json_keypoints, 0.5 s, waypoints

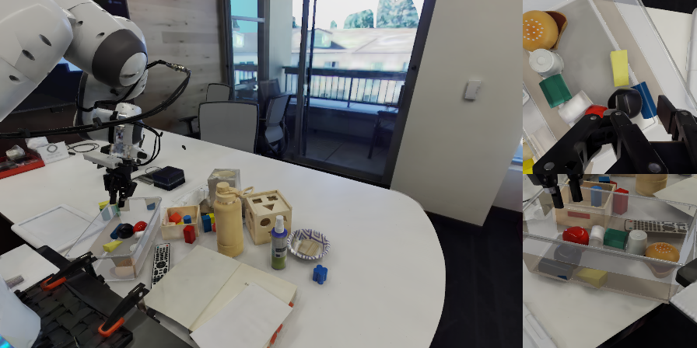R 432 304 156, -36 3 -93, -8 99 7, 37. Camera -10 -539 653, 78 45 -44, 49 -87 -1
{"arm": {"points": [475.2, 299.9, 268.2, 434.5, 275.8, 154.3, 429.9, 332.4, 158.2]}}

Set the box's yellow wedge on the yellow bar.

{"arm": {"points": [444.6, 289.0, 173.0, 394.0, 266.2, 62.8, 395.3, 323.0, 65.2]}}
